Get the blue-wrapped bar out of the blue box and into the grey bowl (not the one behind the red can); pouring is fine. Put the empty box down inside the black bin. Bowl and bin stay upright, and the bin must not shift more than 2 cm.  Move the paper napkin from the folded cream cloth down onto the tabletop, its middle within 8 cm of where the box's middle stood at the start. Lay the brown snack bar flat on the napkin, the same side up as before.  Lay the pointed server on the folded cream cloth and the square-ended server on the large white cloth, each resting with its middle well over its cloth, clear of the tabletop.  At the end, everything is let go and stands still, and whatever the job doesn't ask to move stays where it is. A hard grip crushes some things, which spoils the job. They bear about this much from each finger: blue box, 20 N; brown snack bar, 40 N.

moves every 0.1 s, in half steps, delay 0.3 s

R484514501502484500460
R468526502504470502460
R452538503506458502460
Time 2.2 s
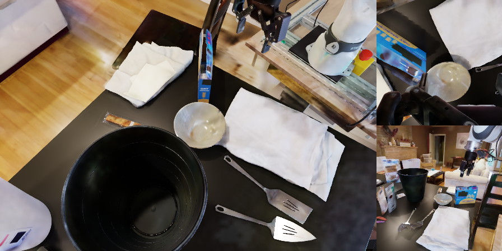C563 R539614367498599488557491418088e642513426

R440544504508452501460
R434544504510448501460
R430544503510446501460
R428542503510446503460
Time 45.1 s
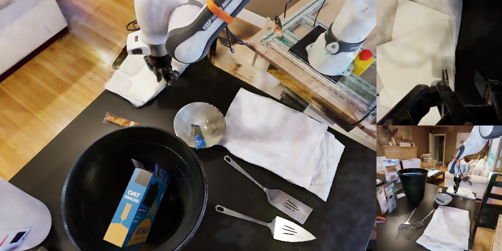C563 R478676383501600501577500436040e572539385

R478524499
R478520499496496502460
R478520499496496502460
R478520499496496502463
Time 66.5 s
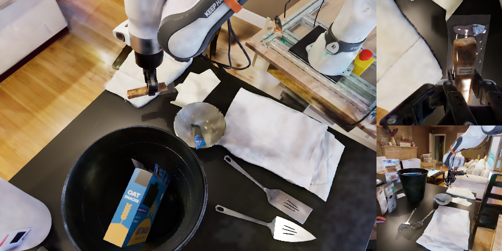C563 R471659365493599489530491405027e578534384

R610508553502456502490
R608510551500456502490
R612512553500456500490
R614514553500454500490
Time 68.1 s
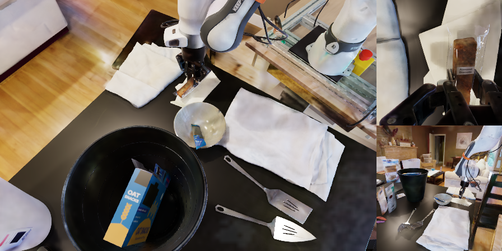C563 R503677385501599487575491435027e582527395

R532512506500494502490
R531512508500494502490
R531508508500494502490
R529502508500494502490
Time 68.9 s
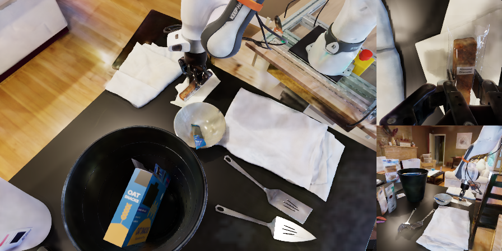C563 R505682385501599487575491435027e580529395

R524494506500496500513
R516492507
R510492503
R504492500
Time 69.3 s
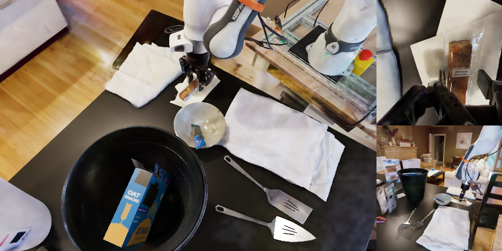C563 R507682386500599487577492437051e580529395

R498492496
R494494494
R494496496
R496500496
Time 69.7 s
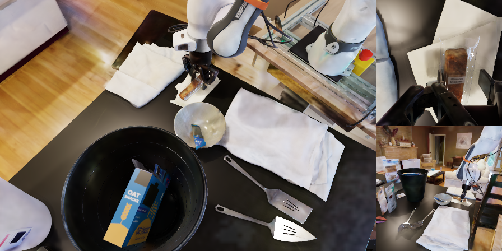C563 R509682386500599487577491437050e581528395

R498502496
hold
hold
hold
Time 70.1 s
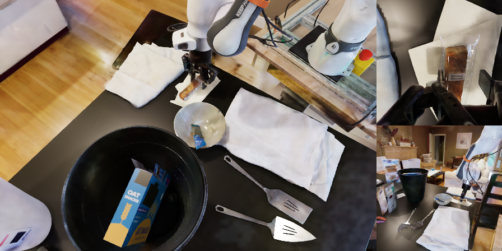C563 R508681386500599487577492437050e582527396

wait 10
R504456498502504498480
R508408497502510498480
R520390471504524498483
R538386445504538498493
R555406428504546498500
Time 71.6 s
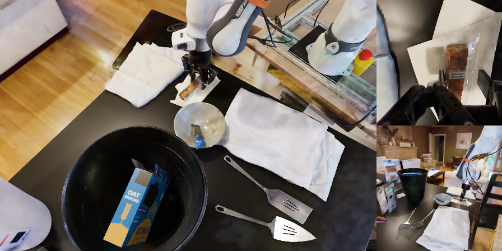C563 R508679385501599487576491436037e584526395

R569430425504548498500
R563454450504538498500
R559462456506538498500
R553462456506542498500
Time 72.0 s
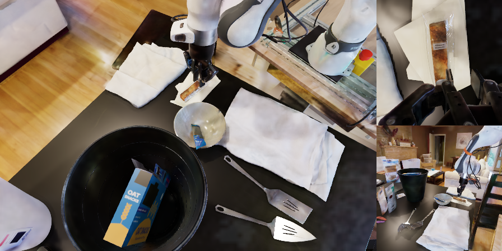C563 R510665374499599487561491421030e593520395

R544466467506534500500
R547462457504536500500
R551458451504540500500
R546464461504534498500
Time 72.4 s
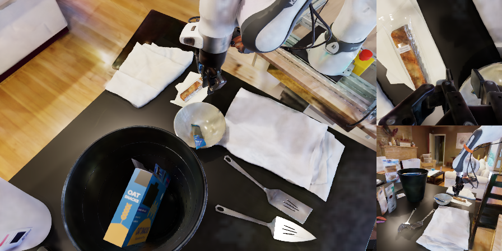C563 R516661365499599489543491410030e600517395

R549464453504536498500
R551466449506540498500
R545472459506534498500
R549478451504536498500
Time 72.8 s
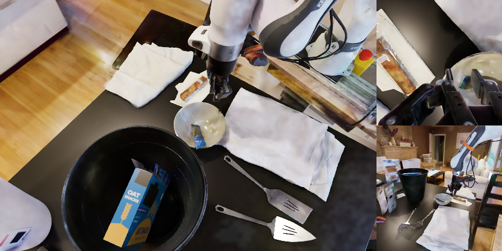C563 R521657355498600491526492404030e604516395

R550480443504538498500
R545484451506534500500
R546490445506534500500
R546494439506538498500
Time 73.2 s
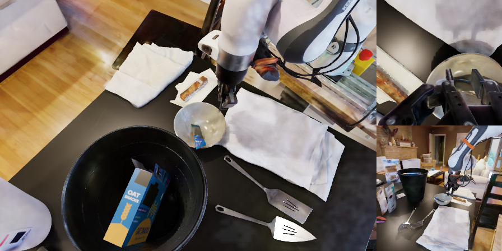C563 R526654346498600492506492400030e607515395

R540496443506534498500
R538506437506534498500
R536516433506534500500
R536526431508536499500
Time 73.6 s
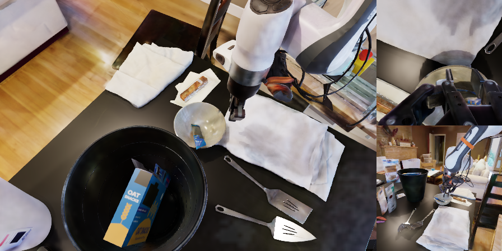C563 R533654335498600494487493401030e608515392

R535536428508534499500
R533542426508534499500
R531546426508532499500
R520538443506526502500
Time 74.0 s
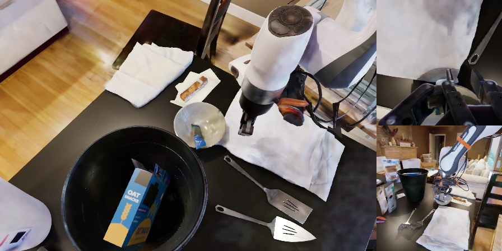C563 R540656324499600495469495405030e608516388

R518540443506524502500
R520540439504526502500
R523542430504528502500
R520536439504524502500
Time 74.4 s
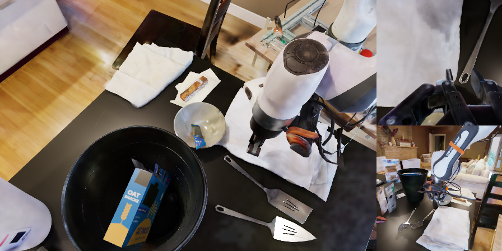C563 R545661315500600497456498410030e607519381

R518534443502522502500
R515532449502522502500
R513528455502520502500
R511524461500516500500
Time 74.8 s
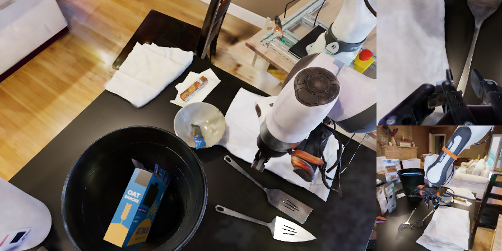C563 R550667305500600499444500417030e606523373

R510520467500514500500
R506516474500512500500
R505512478500510500500
R507510480500508500500
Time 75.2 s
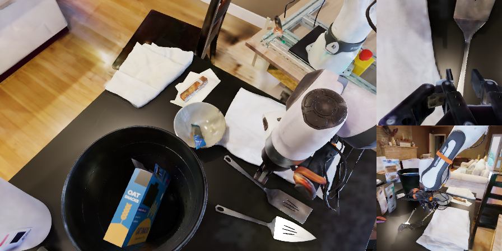C563 R552670299500600500438500422030e606526368

R507510482500508500500
R509510481502508500500
R507508486502508500500
R505506490
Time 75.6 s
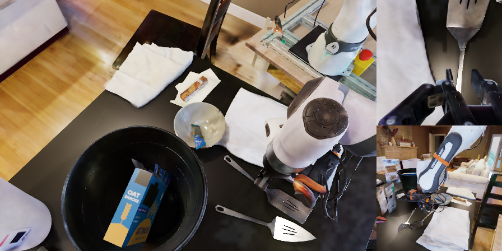C563 R553672296501600500435500424030e605528366

R504504496
hold
hold
hold
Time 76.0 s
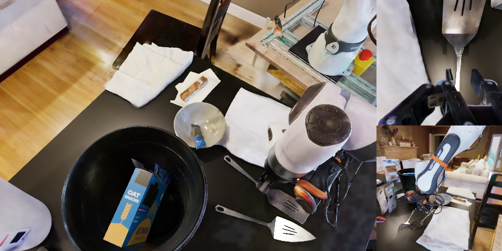C563 R553673294500600500433500426030e606529364

hold
hold
hold
hold
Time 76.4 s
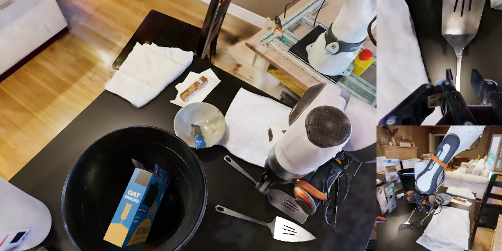C563 R554673294501600500432501427030e605529364

hold
R498520500
R498536500
R498546498
R496546494
R495534492
R495528490
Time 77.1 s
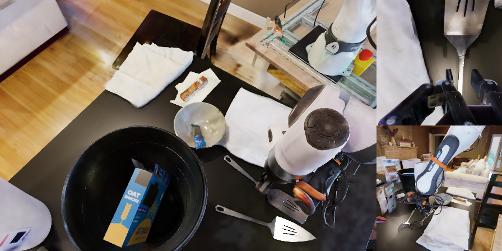C563 R554676295501600502432502427030e605530363

R497522488
R497520488494500502500
R497516490494498502500
R499514490
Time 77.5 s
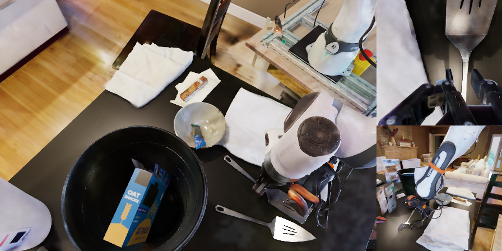C563 R554681296501600503431503427030e604533360

R499512490
R499512490
R499510490
R499510490
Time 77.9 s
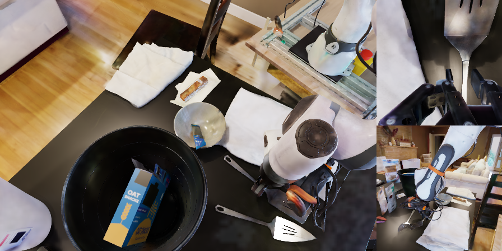C563 R553683295501600503431502428030e603534359

R499510490
R501512492
R501512492
R501512492
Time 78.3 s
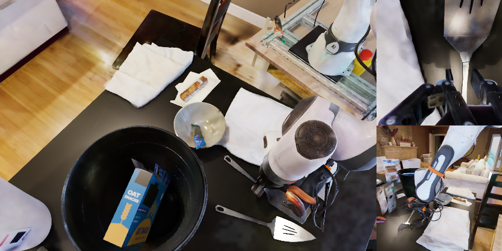C563 R553683295501600502431502428030e603534358

R501512492
R501512492
R502512496
R502512498
R502512500
R502512502
R502512502
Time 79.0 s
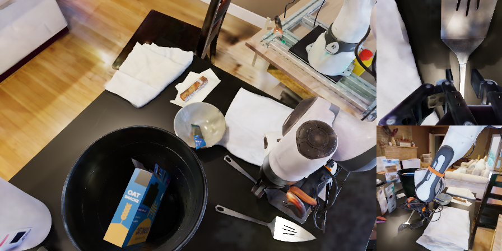C563 R553683294500600501431501428030e603535358

R502512504
R502506504
R502500506
R502500506
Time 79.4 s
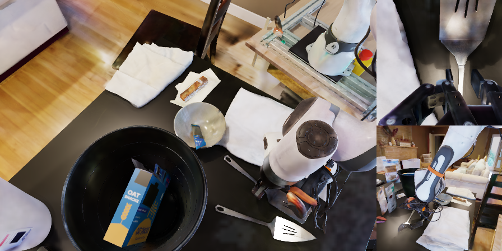C563 R553683294500600500432500427030e603535358

R502500506
R502500506500500500470
R502500506500500500470
R502500506500500500473
R505500510502500498484
R505500510502500498491
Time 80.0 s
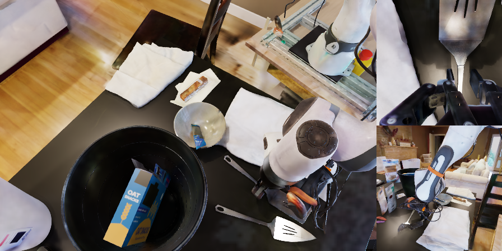C563 R553683293499600500432499427017e603535358

R505500510502500498492
R505500510502500498492
R505500510
R505500510
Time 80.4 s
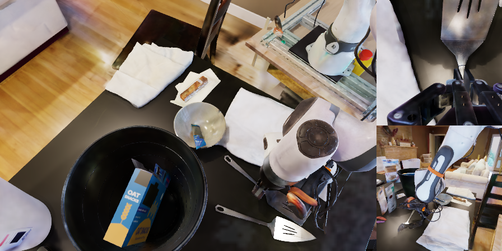C563 R553683293499600500432499427009e604534359

R505500510
R505500510
R511480509
R517460509
R523426509
R529394508
R526356506
R523332511
R515362517
R510402523
R506444526504504504492
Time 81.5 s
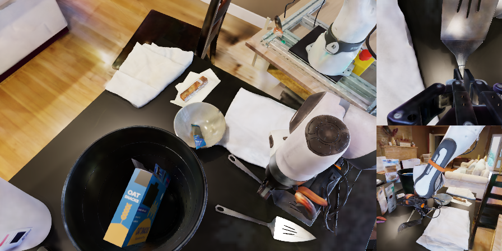C563 R556672291501600499433500426009e606529363

R504470526506504504492
R503480516
R502484506
R500486500
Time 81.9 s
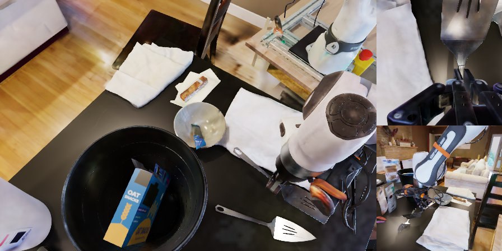C563 R557662293501600500432501427009e610524370

R498490498
R498494498
hold
hold
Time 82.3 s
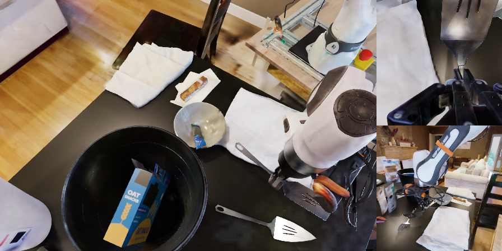C563 R557660294500600501431501427009e611523371

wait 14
R508502528
R516502555
R521502577
R524500593
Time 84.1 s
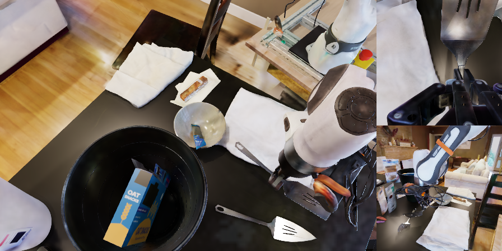C563 R557659294500600501431501427009e611522372

R527498600494500502492
R529496598492500503492
R531504598492498503492
R531510598492498501492
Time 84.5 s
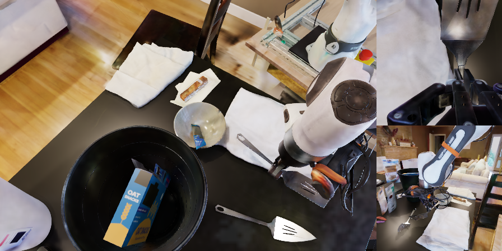C563 R560662305501600504431503428009e612520376

R526514592492498501492
R522524583494498502492
R515528569494498502492
R512528553494498502492
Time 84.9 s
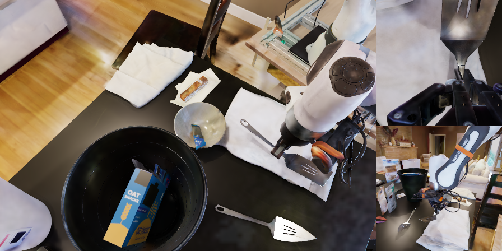C563 R565665318501600503431503428009e613517382

R507528538494498502492
R500526524494498502492
R495526516494498502492
R493526511494500500492
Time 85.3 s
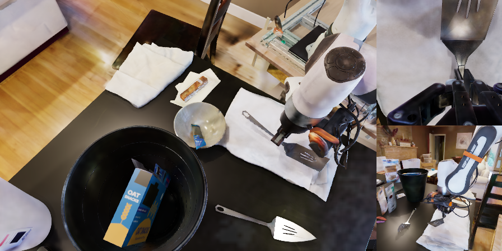C563 R568670327501600503431503428009e613516383

R494522506494500500492
R494522504
R494520502
R496522500
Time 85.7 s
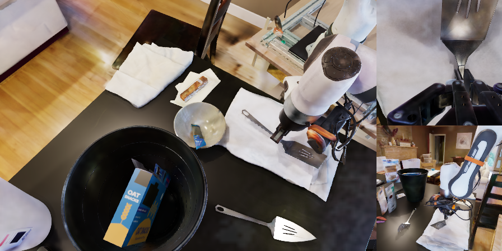C563 R568674329500600503431502427009e613517382

R494520500
R494514500
R492508501
R492502499494500500522
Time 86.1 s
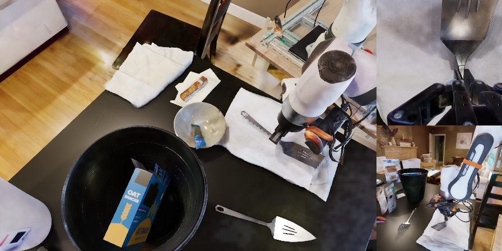C563 R569677330500600503432502427009e611518379

R492500497494502500522
R492500497494502500521
R494500500496500500519
R498500502498500500509
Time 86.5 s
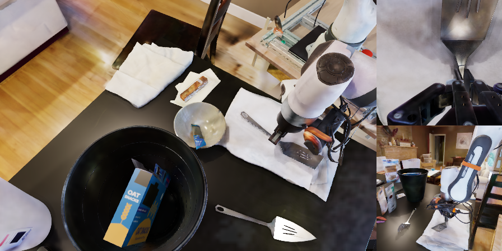C563 R568678330501600502432502427012e611519378

hold
hold
hold
hold
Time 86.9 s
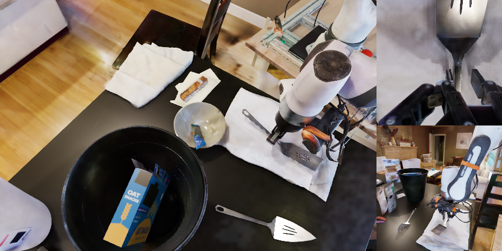C563 R567678330500600500431501427030e610519379

hold
hold
hold
hold
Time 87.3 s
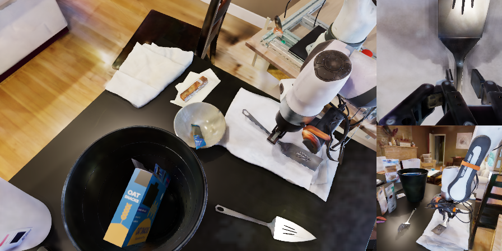C563 R568678330500600500431501427030e611518380

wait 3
R500452498
R500406494
R502398468502494504540
R506402443502490504540
R509424427504488506540
R509456417509486507540
R504482410511486507536
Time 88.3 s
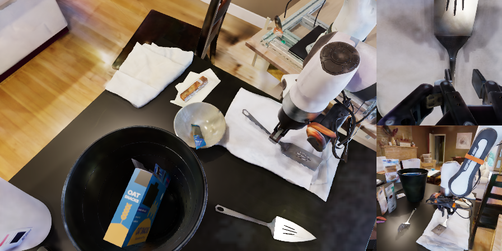C563 R567668326499600499434499425043e614516385

R502498404511486509526
R495508426511490507516
R493514424513490507507
R491516420513488509500
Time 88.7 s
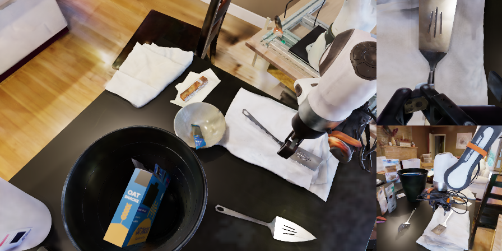C563 R569661313497600499440497420081e616515386

R490512406513486511500
R491512424513490509500
R493512420513490509500
R490512416513488509500
